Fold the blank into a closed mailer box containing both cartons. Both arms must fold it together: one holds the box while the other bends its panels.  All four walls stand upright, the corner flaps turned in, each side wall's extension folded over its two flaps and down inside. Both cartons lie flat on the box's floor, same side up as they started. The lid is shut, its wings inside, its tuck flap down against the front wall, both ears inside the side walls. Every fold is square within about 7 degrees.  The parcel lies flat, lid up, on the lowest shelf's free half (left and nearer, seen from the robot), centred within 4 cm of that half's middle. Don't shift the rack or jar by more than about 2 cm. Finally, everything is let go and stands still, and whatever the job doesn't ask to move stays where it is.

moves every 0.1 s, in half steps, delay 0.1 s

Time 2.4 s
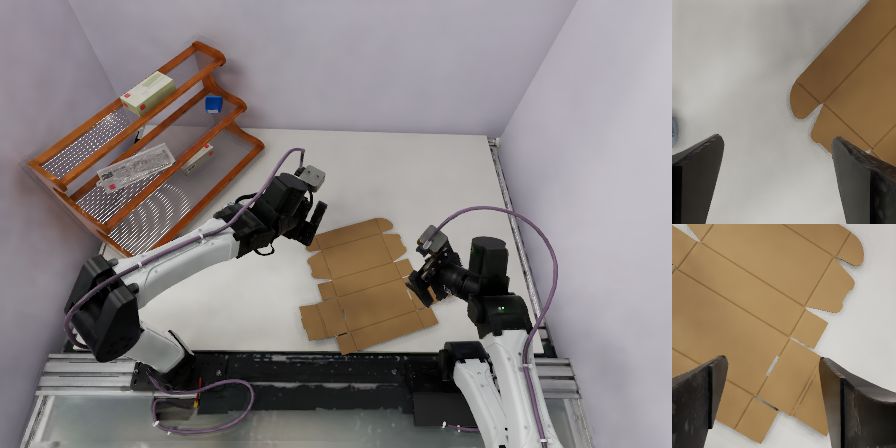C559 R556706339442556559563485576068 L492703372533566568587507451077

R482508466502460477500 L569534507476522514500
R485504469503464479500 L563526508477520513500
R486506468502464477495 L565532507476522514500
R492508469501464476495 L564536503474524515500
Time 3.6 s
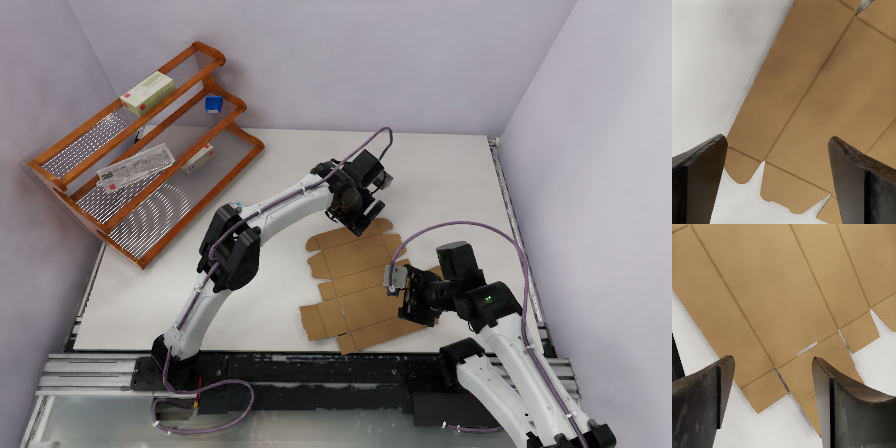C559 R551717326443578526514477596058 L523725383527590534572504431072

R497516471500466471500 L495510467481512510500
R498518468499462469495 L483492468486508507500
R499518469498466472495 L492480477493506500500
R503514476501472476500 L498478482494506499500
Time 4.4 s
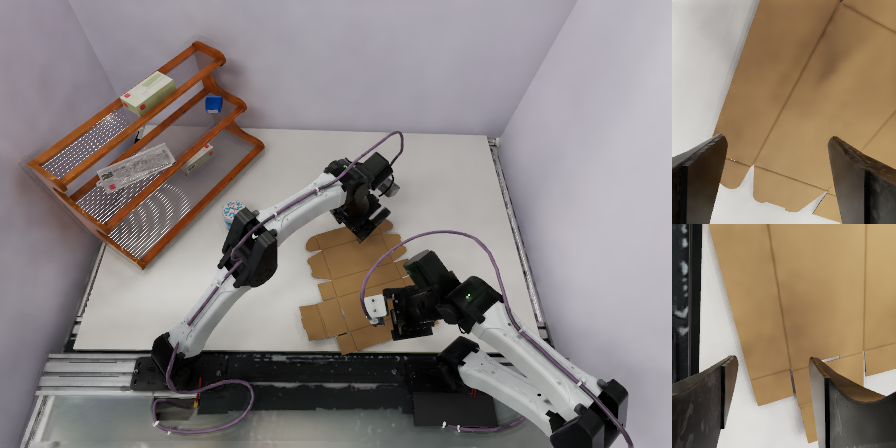C559 R549723319455589510482480596054 L524730380522595522568501427072

R502510482497482485500 L503478501
R502510482499482484500 L504478502
R503506483499484488500 L505482504
R507504488499490491500 L502490503
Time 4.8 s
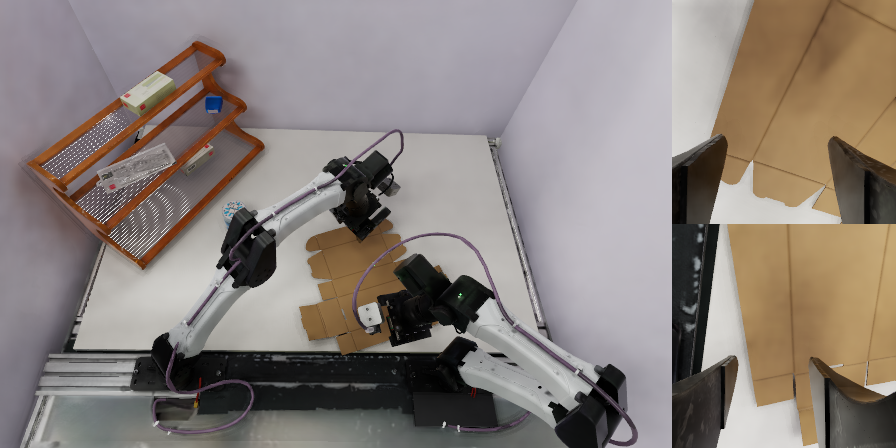C559 R548724317460591506473482594054 L524728380524595522567500426072

R509502492498496494500
R507500493498496494500 L500504500
R507500493497496495500 L500504500
R506500491497496495500 L500504500
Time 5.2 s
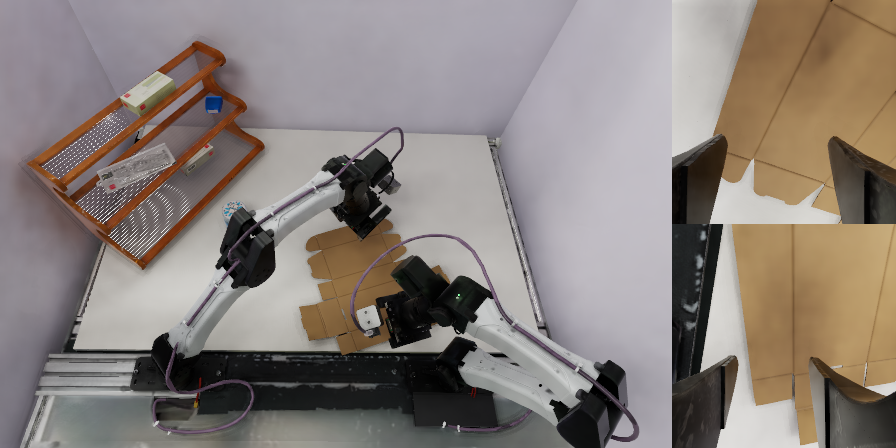C559 R548725317461592506471482594054 L524726380524594523567500426072

R504500492 L500504500
R502498496 L500504500
R500496500 L500504500
R498496501 L500504500
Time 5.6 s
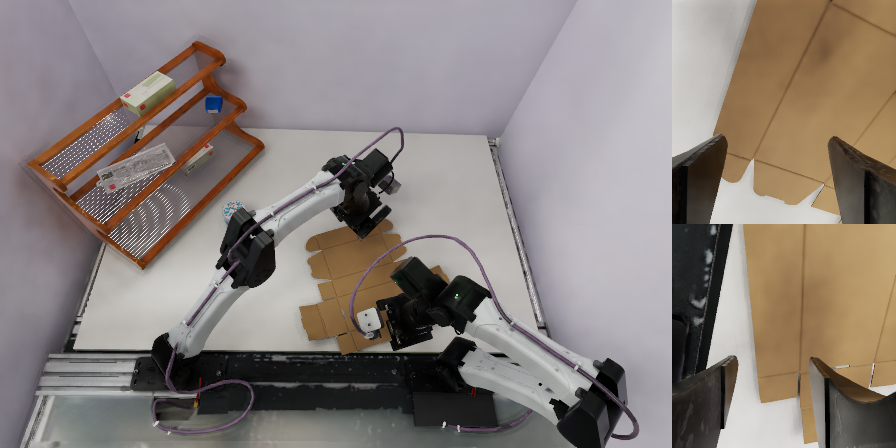C559 R549725315464593504469484594054 L524726380524594523567500426072

R497494502 L500504500
R497494502 L500504500
R497494502 L500504500
R497496502 L498504501
R497496502 L498504501
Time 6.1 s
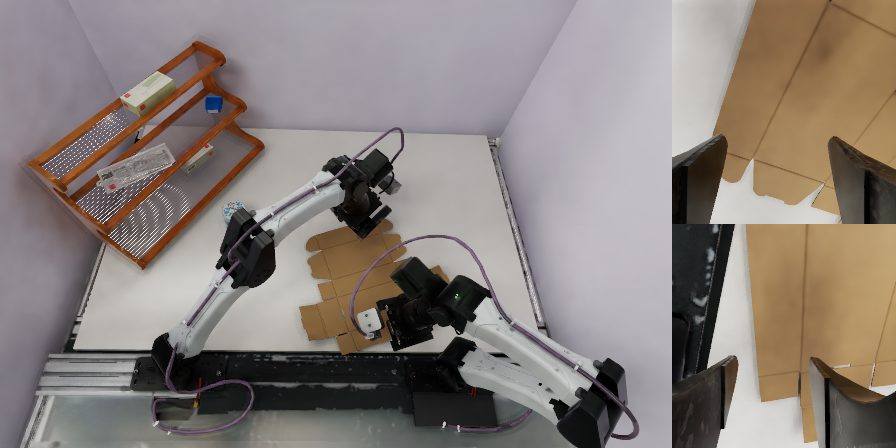C559 R549725315464593504469484594054 L524726380524594523567500426072

L498504501
L498504501
L498504501
L498504501
L498504501
R509516506 L502526503
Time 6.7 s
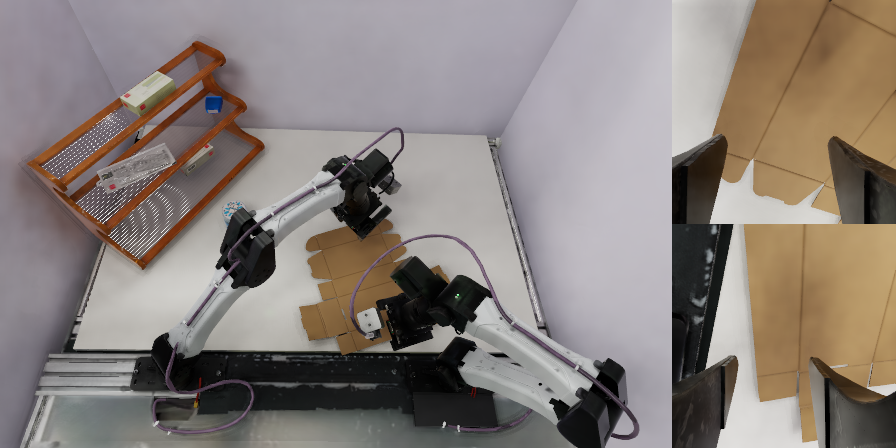C559 R549725315463593504469484594054 L524727380524594523567500426072

R517534511 L504548507
R524550515 L508566509
R528562513 L513568513
R517550508 L514548514
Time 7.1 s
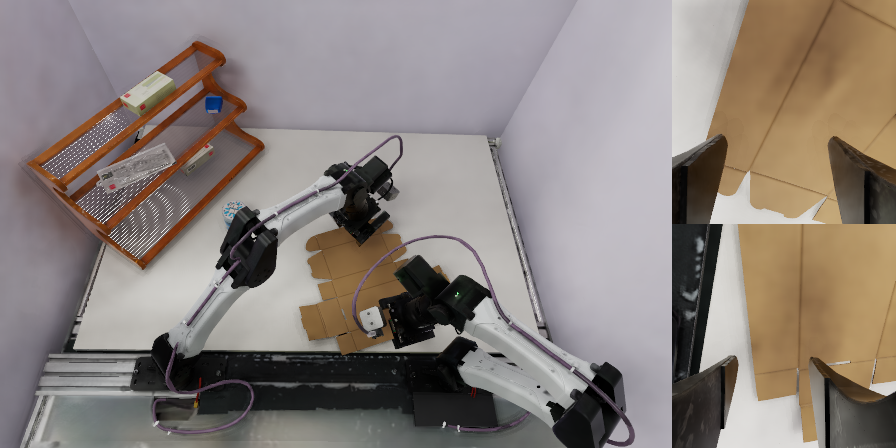C559 R552728317465594505470484594054 L524733379523595521567500426072

R510544508501494504500 L513540513
R507542507502494506500 L507538510
R512546507499496506500 L503538505
R509538503 L499534503
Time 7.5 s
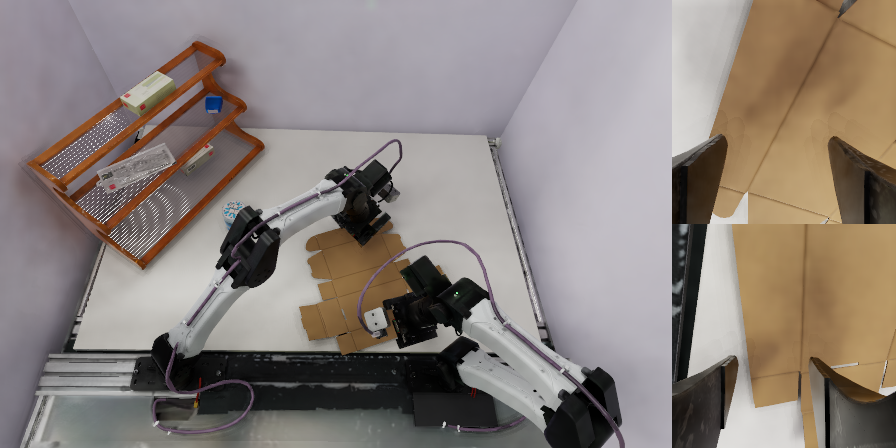C559 R554733319465594505470483594054 L526736381525594523567500426072

R501534502498496504500 L499536503
R497532495498496504500 L498538501
R497534492 L498538501
R499534491 L497538499
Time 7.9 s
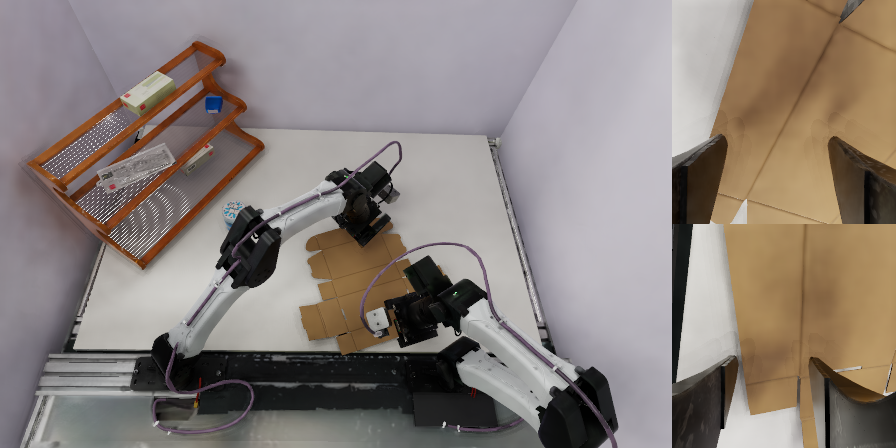C559 R555736320465593506469482594054 L526738381526594524567500426072

R498534494 L497532499
R497536492 L497528499
R499530491 L497528499
R499524491 L496528501
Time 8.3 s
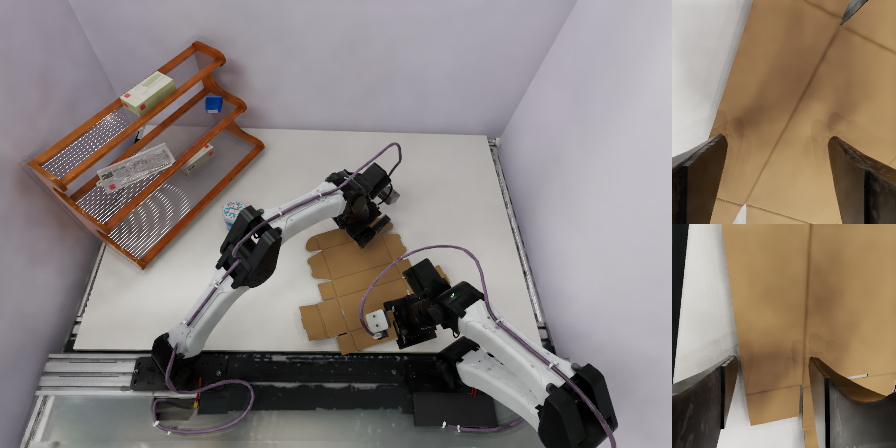C559 R555739320465593506469482593053 L526739381526594524567500426072

R500518493 L496528501
R499518491 L494526499
R499518488495498503500 L496524498
R501518487495498503500 L497518499
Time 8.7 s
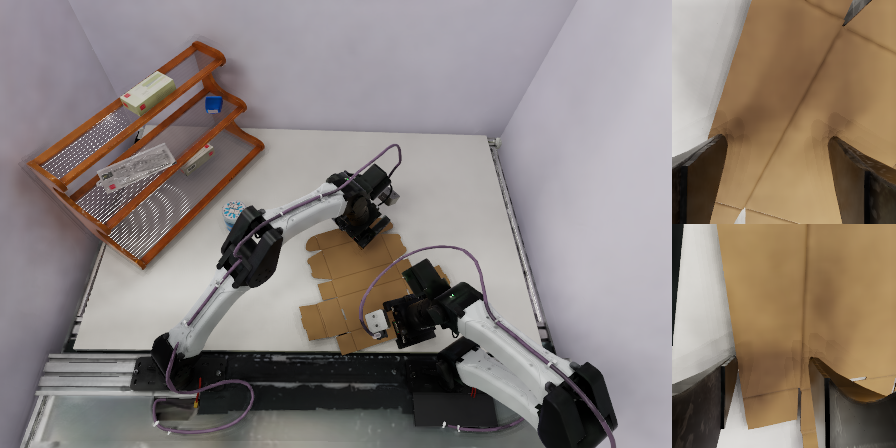C559 R555740321464593507469482593053 L526741381525594523567500426072

R502516489 L498508501
R501514490 L498506501
R501514490 L498506501
R501514490 L500506500
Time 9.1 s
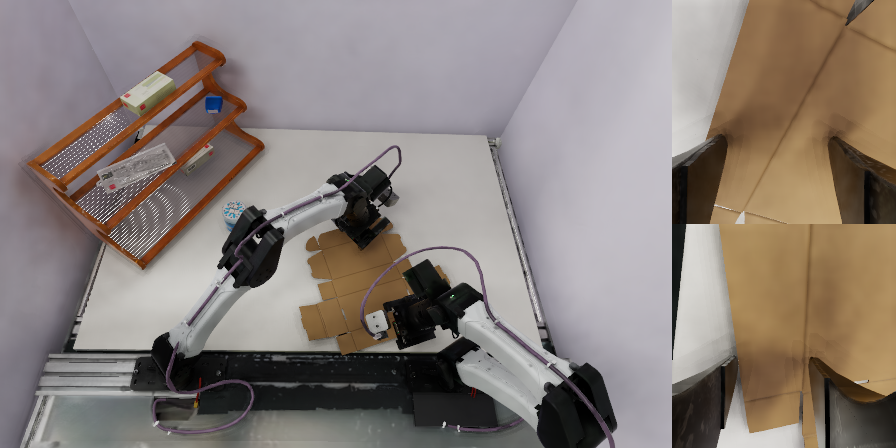C559 R555740320463593506469482593053 L526741381525594523567500426072

R501514490 L500506500
R501514490 L500506500
R502514489 L498506501
R501514490 L500506500
R502514489 L499506498
R501514490 L499506498
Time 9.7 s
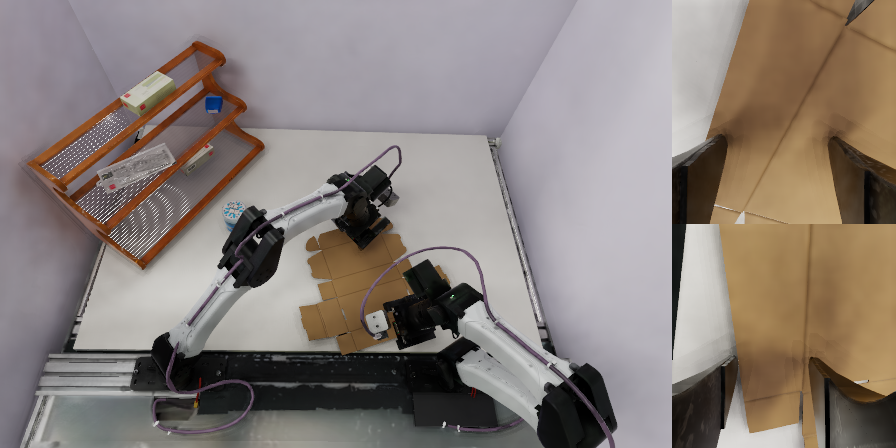C559 R555740320463593506469482593053 L526741381525594523567500426072

R501514490 L500506500
R499508498492498498500 L500506500
R496504505488498496500 L500506500
R493502514489498498500 L500506500
R489502524493500500500 L499506498
R491498523496498501500 L499504498
R491496523496498501500 L500504500
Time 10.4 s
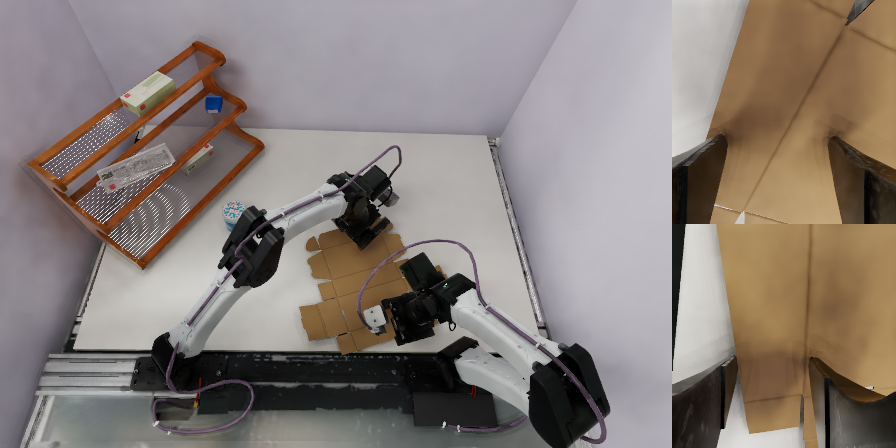C559 R555741321466594499469490595053 L526741381525594523567500426072

R491492523494496499500 L500506500
R492490520492498498500 L500504500
R492488520492498498500 L500504500
R493486519488498496500 L500504500
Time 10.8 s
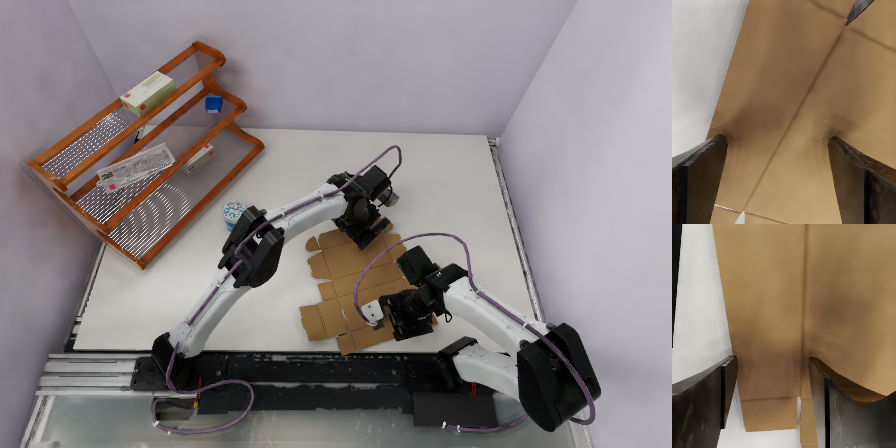C559 R554741321468594491469498595053 L526741381525594523567500426072

R494488516485498496500 L500506500
R494488516485498496500 L500504500
R496486515485498496500 L500504500
R496488515486498497500 L500504500
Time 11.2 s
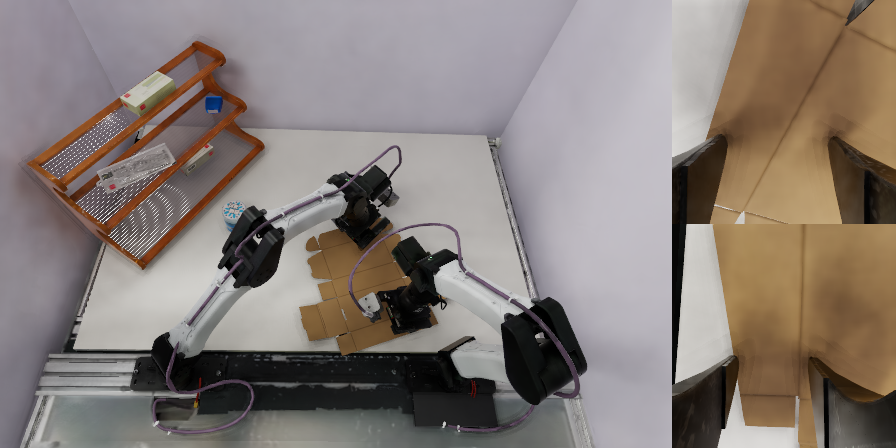C559 R554740322472594481469510595053 L526741381525594523567500426072

R496488515486498497500 L500504500
R496488515486498497500 L500504500
R493482519492498498500 L500504500
R493478522 L500504500
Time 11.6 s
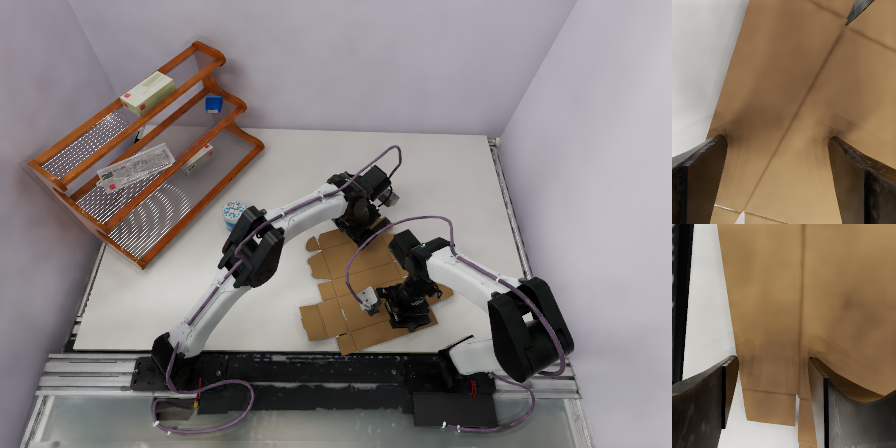C559 R554739322474593472469520593053 L526741381525594523567500426072

R492472527511498505500 L500504500
R492466527519500507500 L500504500
R493464526528500510500 L500504500
R493460529537502512500 L499504498
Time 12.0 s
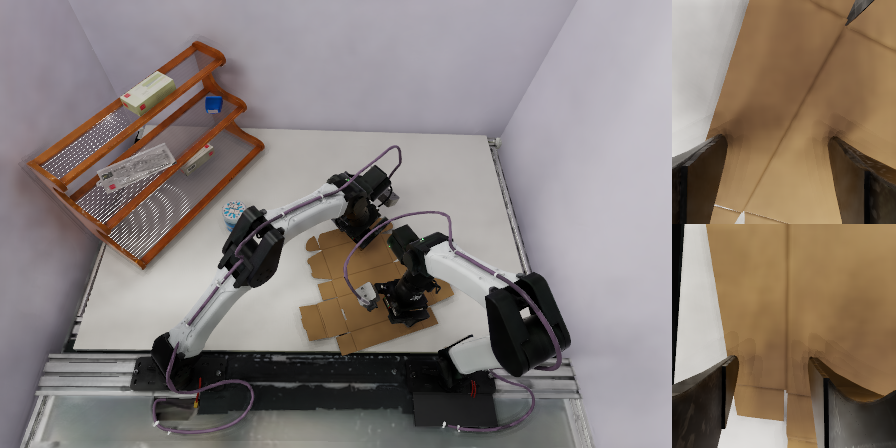C559 R553738325473593475468516593053 L526741381525594523567500426072

R496472519526502507500 L500504500
R504486507513502501500 L499504498
R507498500 L500504500
R511502498498502494500 L500504500
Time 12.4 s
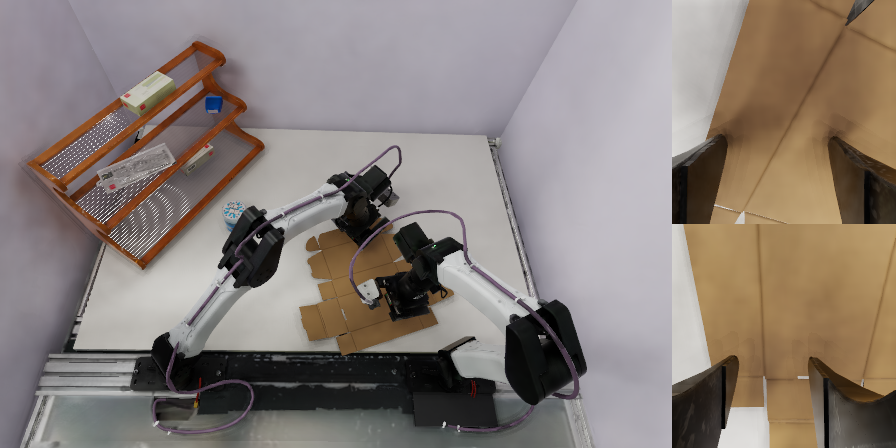C559 R551733328466593488467501595053 L526741381525594523567500426072

R509502496498502494500 L499504498
R509502496498502494500 L500504500
R508500497 L499504498
R507500496 L499506498
R507500496 L500504500
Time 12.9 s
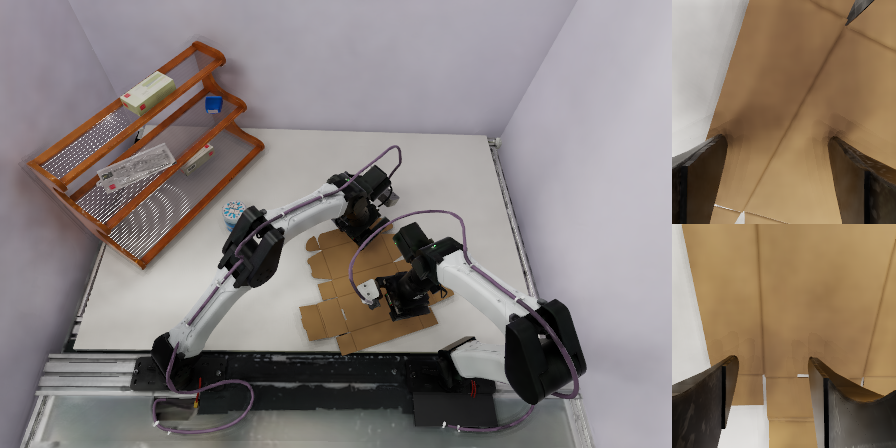C559 R551733329468594488468501595053 L526741381525594523567500426072

R504500495 L500506500
R504500495 L500504500
R501500494 L499504498
R502500496 L500504500
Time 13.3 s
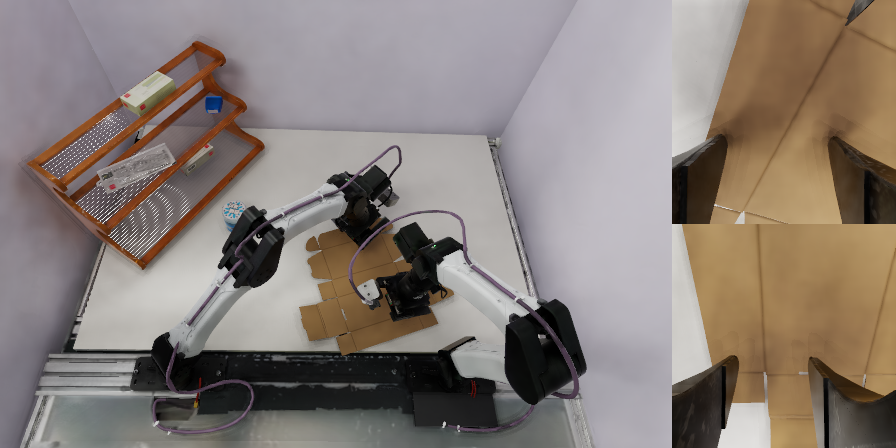C559 R552733328469594488468501595053 L526741381525594523567500426072

L499506498
L499506498
L500506500
L500504500
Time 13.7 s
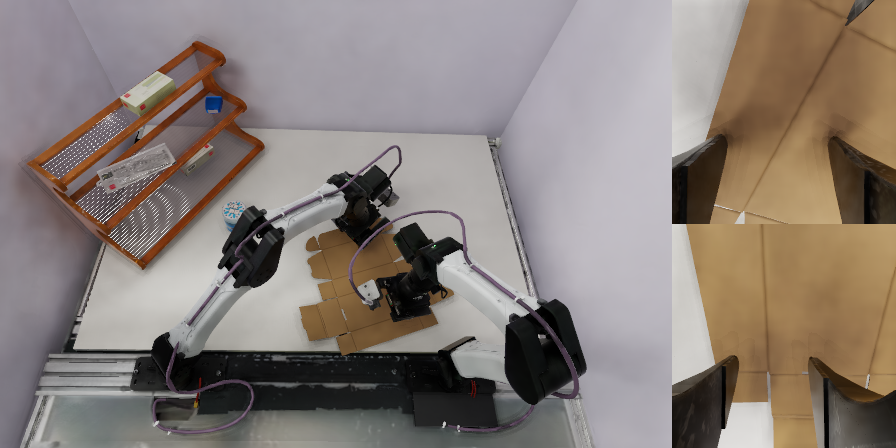C559 R552733328469594487468502595053 L526741381525594523567500426072

R506502472513500506500 L500504500
R513506451524500508500 L499504498
R516504444531500511500 L500504500
R506508465529500512500 L499506498
R504518481519502507500 L500506500
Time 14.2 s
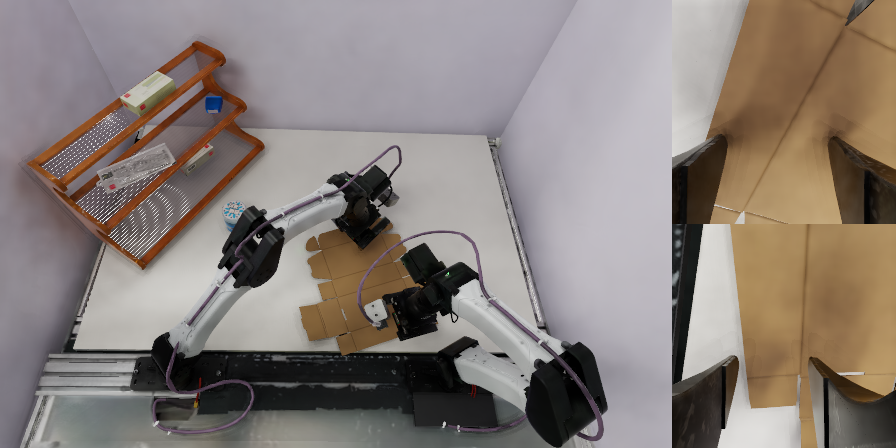C559 R555734320465594497468491594053 L526741381525594523567500426072

R503528483508504502500 L500504500
R499520496508502502500 L500504500
R492510510509502503500 L500504500
R489510517511502505500 L500504500
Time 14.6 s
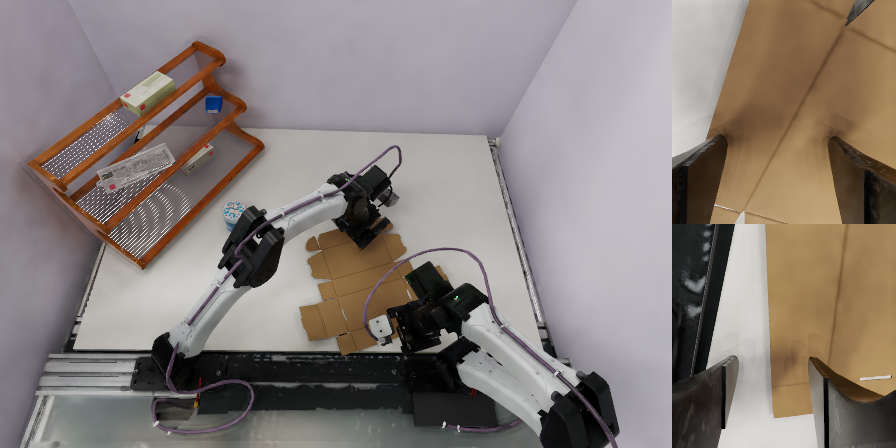C559 R557738315465594500468488594053 L526741381525594523567500426072

R489514517508500504500 L500504500
R489516517508500504500 L499504498
R487508523508498504500 L499506498
R484502530508498504500 L499506498
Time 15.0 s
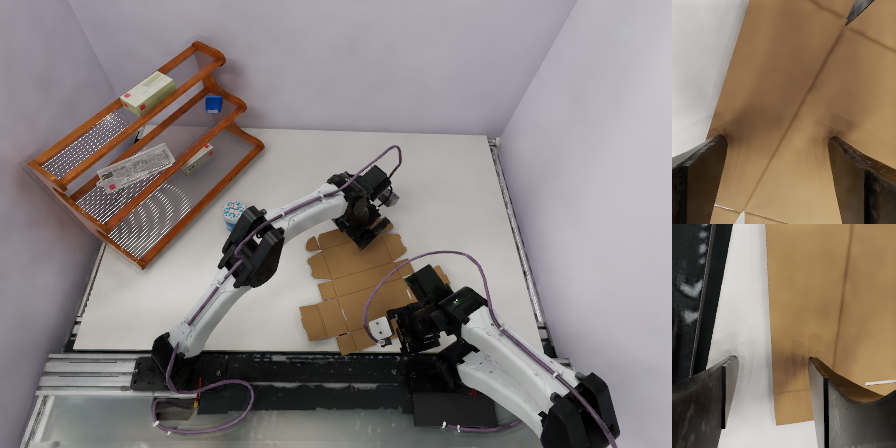C559 R557740315465594501469487594053 L526741381525594523567500426072

R483500533508498504500 L499506498
R482500531511498505500 L499506498
R482498531512498507500 L500504500
R482498531514498507500 L500506500
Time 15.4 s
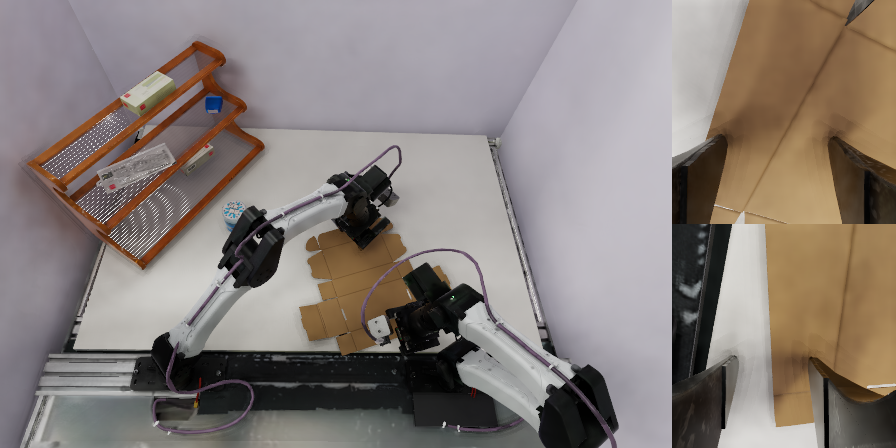C559 R557741315466594499469490595053 L526741381525594523567500426072

R482498531514498507500 L500506500
R482498531514498507500 L499504498
R482498531514498507500 L499504498
R482498531514498507500 L500504500
R482498531514498507500 L499506498
R482498531514498507500 L500504500
R482498531514498507500 L500504500
R482498531514498507500 L500504500
R482498531514498507500 L500504500
R483498533514498507500 L499506498
R483496535514498507500 L500504500
R481496537514498507500 L500504500
R480496539513498508500 L500504500
R478496543514498507500 L499504498
R477496544514498507500 L500504500
R476496547517496508500 L499506498
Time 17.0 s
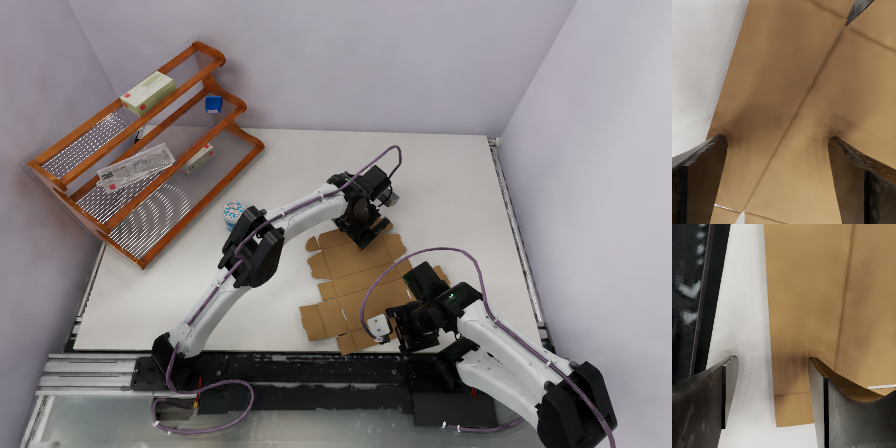C559 R557741315467594498470492595053 L526741381525594523567500426072

R476496547518496509500 L499506498
R476496547518496509500 L499506498
R476496547519496511500 L500504500
R476494547519496511500 L499506498
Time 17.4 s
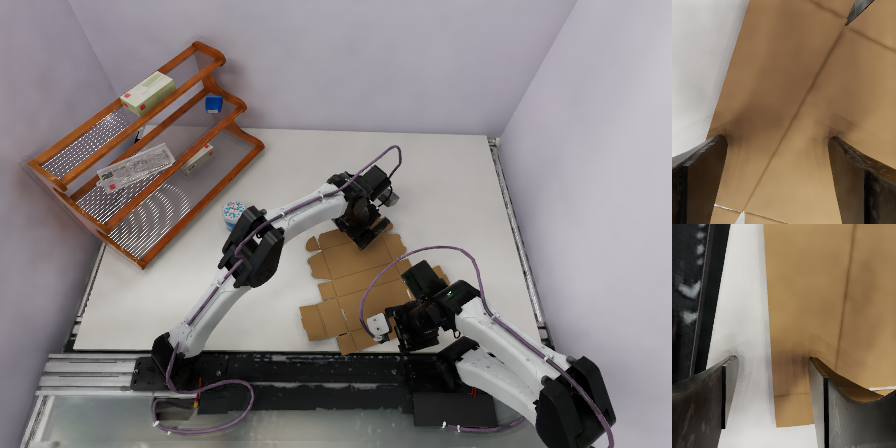C559 R557741315467594496470493595053 L526741381525594523567500426072

R476494547521496510500 L500506500
R476494547521496510500 L500506500
R477494544521496510500 L500504500
R476494547521494510500 L500504500
R476494547521496510500 L500504500
R476494547521496510500 L500506500
R476494547521496510500 L499506498
R476494547521496510500 L500504500
R476494547521496510500 L500506500
R500500500500500500500 L500504500
L500504500
L500506500
L500504500
L499506498
L499506498
L499506498
L499506498
L500504500
R495490503507496503500 L500504500
R491480504512494507500 L499506498
R489480509514494507500 L500504500
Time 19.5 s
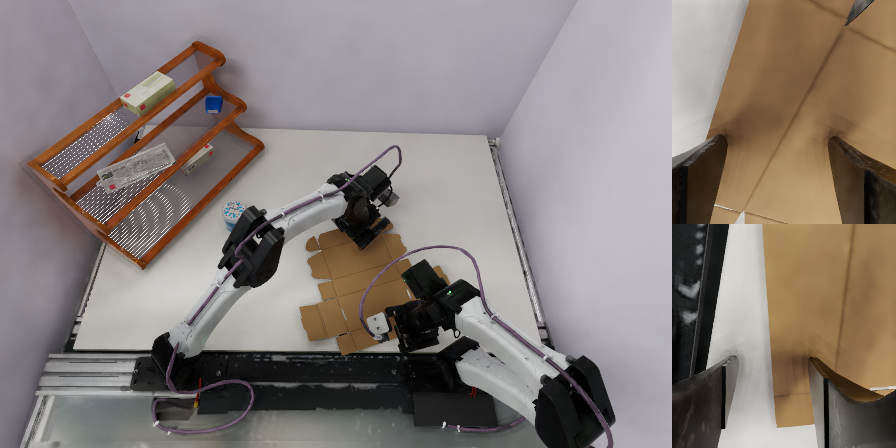C559 R557741315467594496470493595053 L526741381525594523567500426072

R488484515514496507500 L500506500
R491492518511498505500 L500506500
R490496521509498503500 L499506498
R491496523509498503500 L499506498
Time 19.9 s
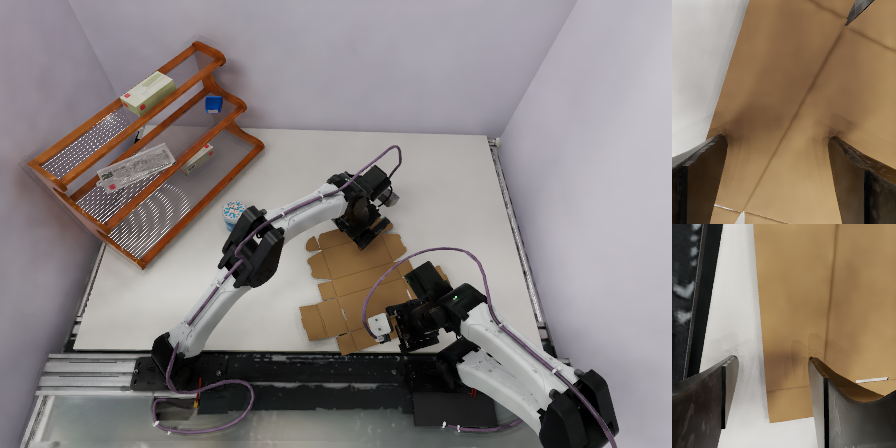C559 R556739316464593501470487594053 L526741381525594523567500426072

R491498523509498503500 L500504500
R490500521508498502500 L498504501
R491502518508496502500 L500504500
R492504517507496503500 L499506498
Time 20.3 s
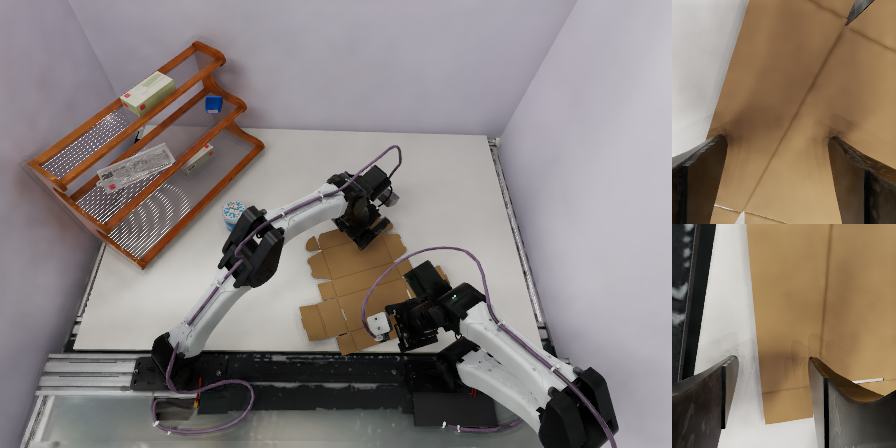C559 R556739317464593502470486594053 L526741381525594523567500426072

R493504514507498503500 L499506498
R493504514507498503500 L499506498
R492504513507498503500 L499506498
R493506514507498503500 L499504498
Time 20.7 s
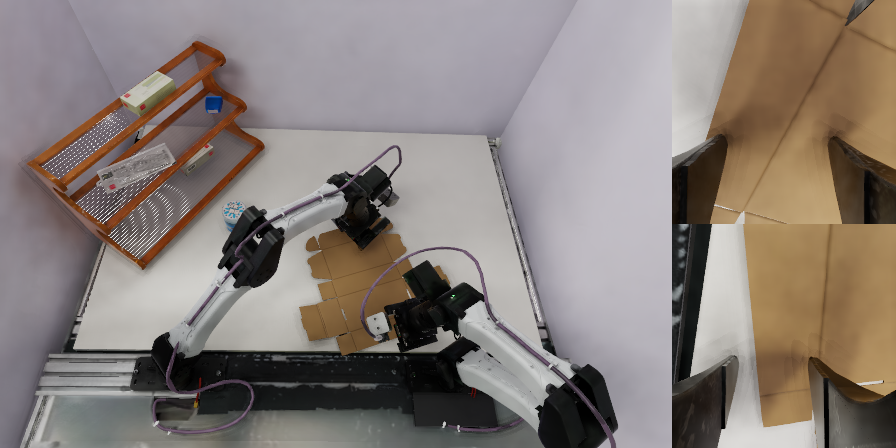C559 R555740318464593502469486594053 L526741381525594523567500426072

R493504514507498503500 L499506498
R494502513507498503500 L499506498
R492500513507498503500 L499506498
R493502512507498503500 L500504500
R493500512507498503500 L500504500
R494500513507498503500 L500506500
R493502512507498503500 L500504500
R493500512507498503500 L499506498
R493500512507498503500 L500506500
R494502513507498503500 L500504500
R494502513507498503500 L499506498
